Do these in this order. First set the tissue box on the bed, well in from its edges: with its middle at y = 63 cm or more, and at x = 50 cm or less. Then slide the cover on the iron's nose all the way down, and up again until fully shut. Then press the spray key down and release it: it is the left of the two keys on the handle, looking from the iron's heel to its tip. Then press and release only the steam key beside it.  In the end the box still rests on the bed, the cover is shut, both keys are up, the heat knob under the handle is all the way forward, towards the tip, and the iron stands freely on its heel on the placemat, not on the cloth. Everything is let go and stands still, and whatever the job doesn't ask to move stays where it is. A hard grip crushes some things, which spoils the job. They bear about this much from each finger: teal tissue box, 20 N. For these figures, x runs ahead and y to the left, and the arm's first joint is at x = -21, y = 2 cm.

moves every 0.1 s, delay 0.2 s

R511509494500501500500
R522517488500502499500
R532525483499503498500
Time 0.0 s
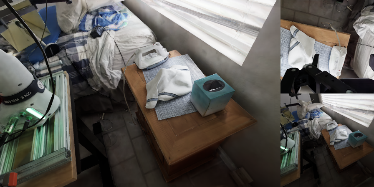C548 R473521385484599506445486582087e378443327

R530523484
R532525482499501498493
R534525482498501498493
R538527479498501498493
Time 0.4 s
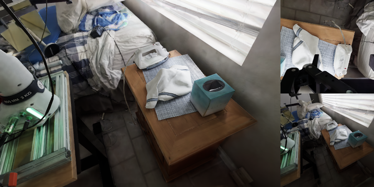C548 R480527381485599507448486585087e382443328

R531521483
R533522482498501498500
R535522482498501497500
R540523480498501497500
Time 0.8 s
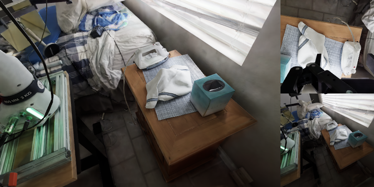C548 R487534376486599507451487586080e387443330

R534518483
R536519483498500498492
R538520483498501498492
R542523481498501497492
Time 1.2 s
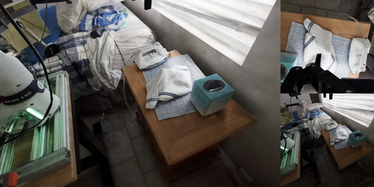C548 R495541371487599506453488587080e393443332

R536518483498500498500
R537520482498500498500
R539521482498501498500
R542523481498501497500
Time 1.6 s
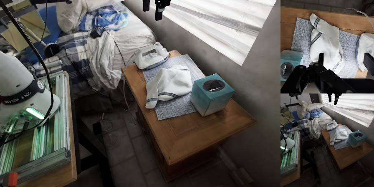C548 R504549366489599506455490589072e401445334

R536518484
R537520484498501498492
R538521484499501498492
R542523482499501498493
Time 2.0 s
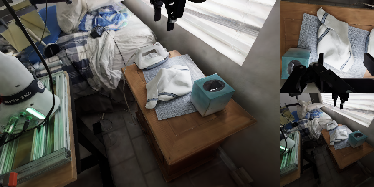C548 R513555361491599505457492590072e409447336

R536519485
R537520485500501498500
R539522486500502498500
R542524485500502498500
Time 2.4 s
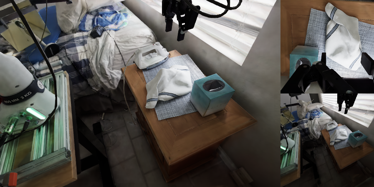C548 R521562355492600503459494591064e416450338

R535519489
R537521488501502498492
R540522488502502498492
R543524485502502498492
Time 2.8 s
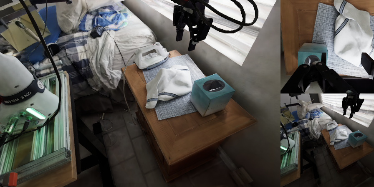C548 R528568351493600502461496592064e423454339

R537519488
R538521487501502498500
R540523487501502498500
R543525486501502497500
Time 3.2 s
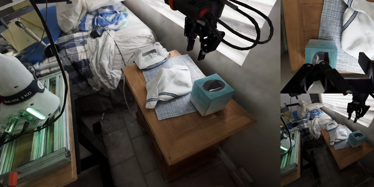C548 R537575346494600502464496593056e431460340

R537520488
R539522487501502498493
R540522486501502498493
R544524485501502497493
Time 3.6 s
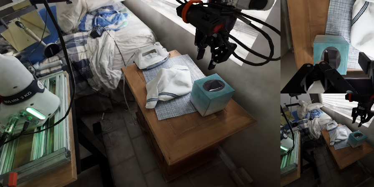C548 R545582341496600501467497594056e439466340

R538520488501502497500
R536525488501501497500
R534527490501501498500
R532527491501501498500
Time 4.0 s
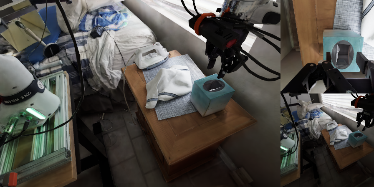C548 R554588336497600501469498595049e446474339

R527521494
R522520497
R517517500
R514515501
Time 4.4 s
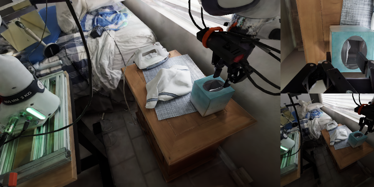C548 R560597333497600500471499596049e452482339

R512513502502499498500
R512511501502499498500
R511509501502499498500
R511509501502499498500
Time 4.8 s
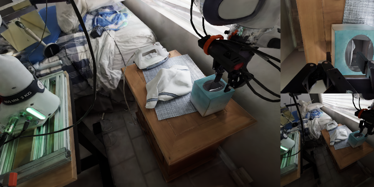C548 R561601333497600500471500596049e454485339

R511509502503499498500
R511508502503499498500
R510506502503499498500
R510503503502499498500
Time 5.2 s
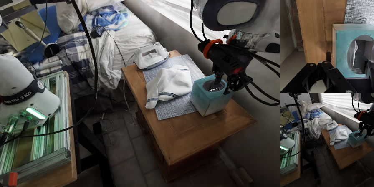C548 R561604332498600499471500596049e455487339

R509501503502499498500
R509499504502499498500
R509499504502499498500
R509499504
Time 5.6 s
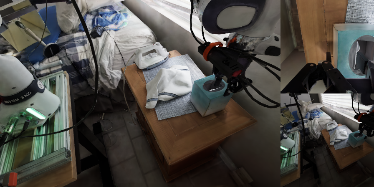C548 R562606332498600499471500596049e455488339

R507500503
R505500502
R503501500
hold
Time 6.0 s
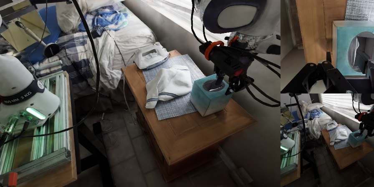C548 R563605333499600501471499596049e455489338

hold
hold
hold
hold
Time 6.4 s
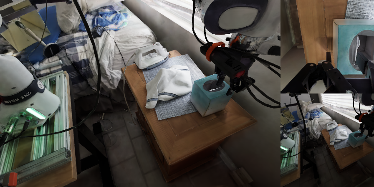C548 R564606333500600501470499596049e456490338

R499509502
R500518502
R500524502
R500521501
R501518500
R502514500500499500500
R502511500
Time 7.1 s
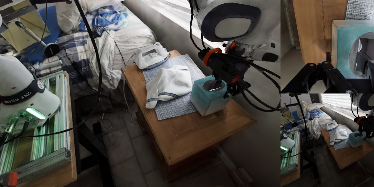C548 R563611333499600501470499595049e457492338

R502510501
R502510501
R502510501
R502510501
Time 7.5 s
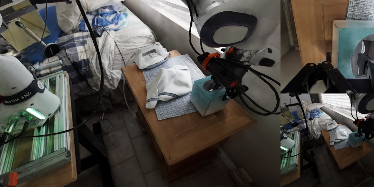C548 R564615333499600501470499595049e458495338

R502509500
R501506500
R501503500
hold
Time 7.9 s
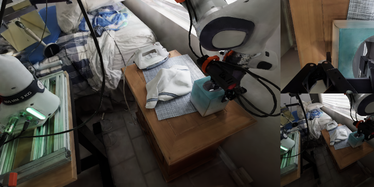C548 R564618334499600501470499595049e459496338

hold
hold
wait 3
R500500500500500500477
R500500500500500500477
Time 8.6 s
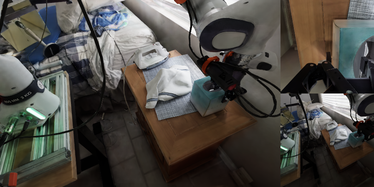C548 R564618334500600501470499595049e459497338

R500500500500500500478
R500500500500500500494
hold
hold
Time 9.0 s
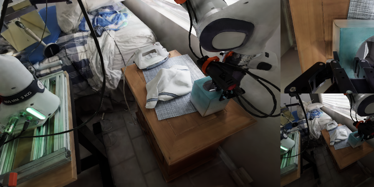C548 R564618334500600501470499595026e459497338

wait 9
R500500500500500500506
R500500500500500500506
R500500500500500500505
hold
hold
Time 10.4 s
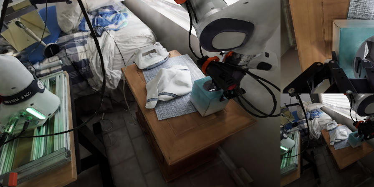C548 R564618334500600501470499595032e459497338

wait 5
R500500500500500500494
R500500500500500500494
R500500500500500500494
hold
hold
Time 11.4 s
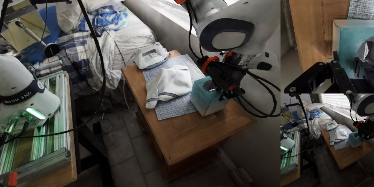C548 R564618334500600501470499595026e459497338

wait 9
R500500500500500500506
R500500500500500500506
R500500500500500500506
hold
hold
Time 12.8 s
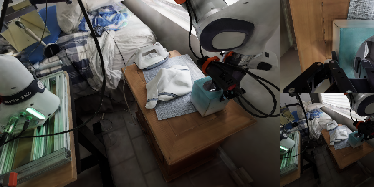C548 R564618334500600501470499595031e459497338

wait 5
R500500500500500500493
R500500500500500500494
R500500500500500500494
hold
hold
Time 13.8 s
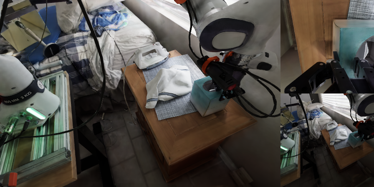C548 R564618334500600501470499595025e459497338

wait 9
R500491500
R500482500
R500464500
R497448499
R494430498
R491418497
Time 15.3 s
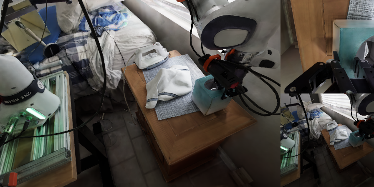C548 R566615334501600502469499595026e458496338

R488435496
R486458495498500503500
R485481494498500503500
R484496493497500503500
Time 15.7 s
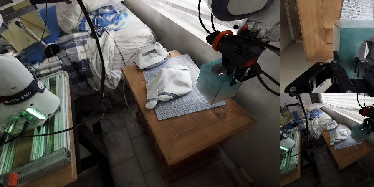C548 R568596335502600504469497595026e455488338

R485500493497500503500
R486499493497500503500
R489496494497500502500
R491493496
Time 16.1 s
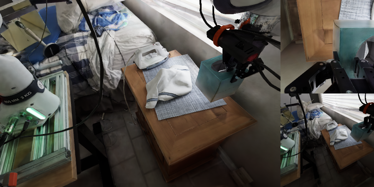C548 R566595335500600504470496595026e454486338

R494492499
R496494501
R498497501
hold
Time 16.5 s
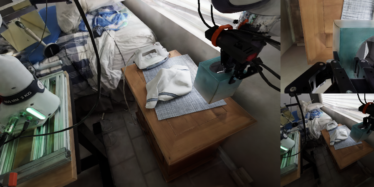C548 R565593334499600502469498595026e453485338

R501503499
R502503499
R502502500
R503502500
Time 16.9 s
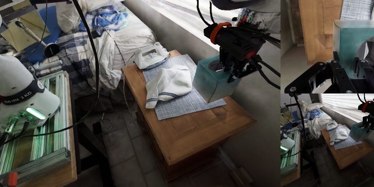C548 R564593334499600502469498595026e453483338

R503501500
R503501500
R503501500
R503501500
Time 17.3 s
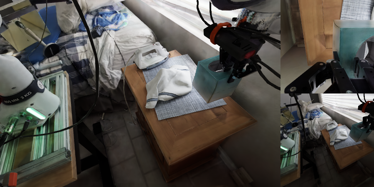C548 R564593334499600502470498595026e452483338

R503501500
R503501500
R503501500
R503501500
R503501500
R495497512
R487493525
R479489536500501500500
R478489532
R471485532
R467482531501502500500
R463481533
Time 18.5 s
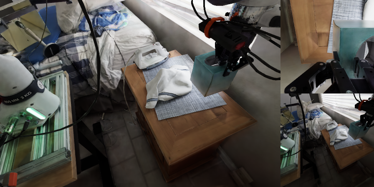C548 R562592344499600501470499595026e451481342

R467483525
R465483528
R465483529501502501500
R463482533
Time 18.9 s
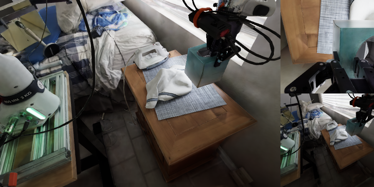C548 R557589353500600501472499596026e447476345

R468485526
R467484528
R466484529501502500500
R463483534
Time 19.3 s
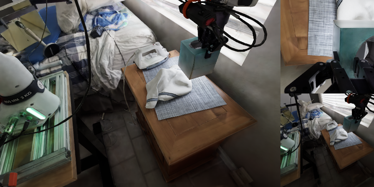C548 R550585363499600501473498596026e442471348

R468486527
R466486529
R466486530502501500500
R464486534
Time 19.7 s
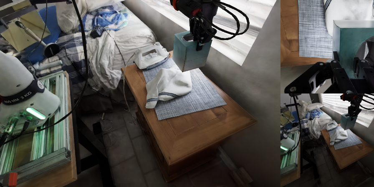C548 R545582372499600501475499597026e438468350

R468487526
R467487528501501501500
R466488529
R464488534501502501500
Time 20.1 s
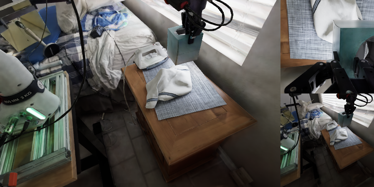C548 R539580382500600502476498597026e434465352

R468490526
R467490527
R466490528501502500500
R463490533
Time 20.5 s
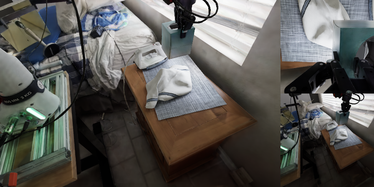C548 R533578393499600502477498597026e430463355

R468491526
R467492527501501500500
R467493528
R465493532501502500500
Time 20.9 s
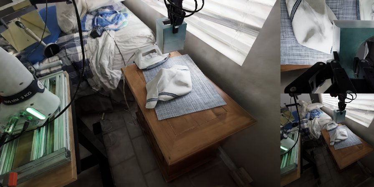C548 R526577403499600502479497598026e427461357

R470494525
R469494526
R468494527501501500500
R466494531501502500500
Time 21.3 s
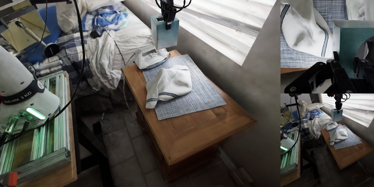C548 R520577413500600503480497598026e425461359

R471494524
R470495526
R469495527501501501500
R467495531
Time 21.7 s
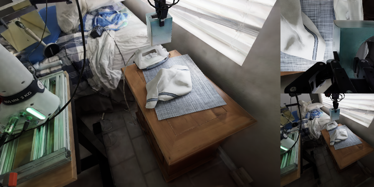C548 R514576423500600503482497598026e423461362

R472495524
R472495526501501500500
R473495529
R471495534501502500500
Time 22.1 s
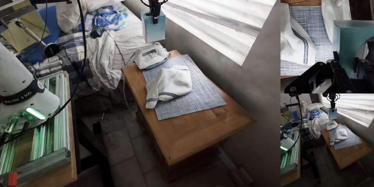C548 R507576431499600503483496598026e421461364

R476495527
R477495529
R477496531501502500500
R475497536
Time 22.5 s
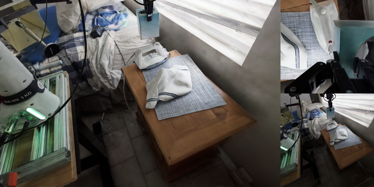C548 R500576441499600504485496599026e419461366

R480499529
R480501532
R480503534500501501500
R478504539
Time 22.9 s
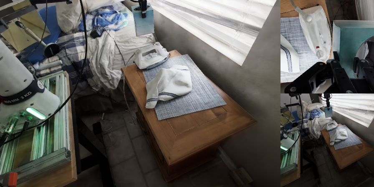C548 R493574451500600505486495599026e417461369

R482504532
R480504533499502501500
R479505534
R476505538499502501500
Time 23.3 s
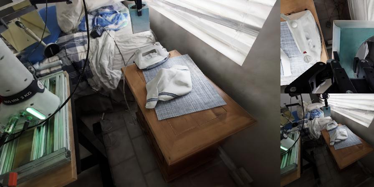C548 R488575460500600506487494599026e416463372

R481504530
R480506532
R480507533499501502500
R477508538
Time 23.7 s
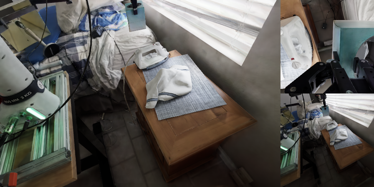C548 R482576470501600507489494599026e415466377

R481507531
R480509532499501501500
R480511534
R477512538499502501500
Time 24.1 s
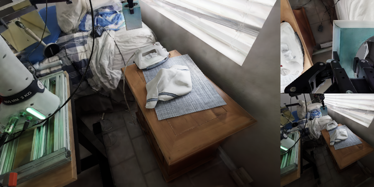C548 R475578480500600507490493599026e415470382

R481509531
R481511532
R480513533
R478514538499501501500
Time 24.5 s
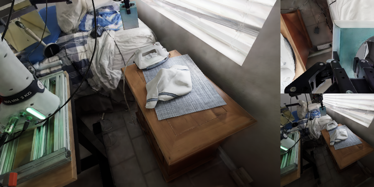C548 R469581490501600507492493599026e414475387

R482512531
R481513533499501501500
R481514534499502501500
R478515538
